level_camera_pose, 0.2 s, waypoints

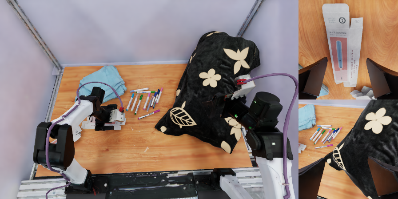R 266 569 314, -34 39 86, 94 13 31, 88. L -227 860 337, 31 95 2, -4 3 -100, 87. Camera 902, 1 87 49, 100 -1 0
R566642328466539586594513531088 L443715334531595502496503400087

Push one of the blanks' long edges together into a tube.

L443718336531595504496505400088
